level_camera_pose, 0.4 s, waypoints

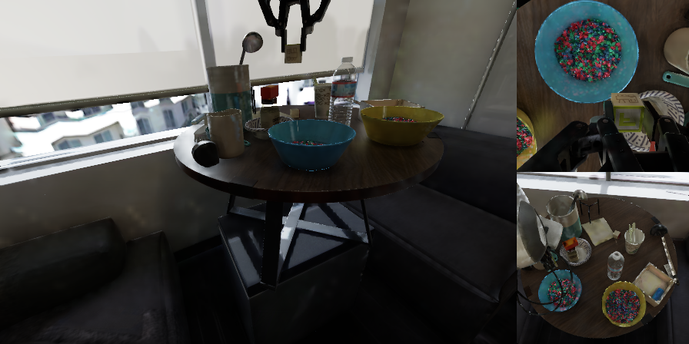R 68 -22 460, 0 100 2, -94 -1 35, 29. Camera 202, -3 47 88, 100 6 0
R517494365500600502406499535029

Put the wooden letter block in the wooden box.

R550488386500600500404500527000
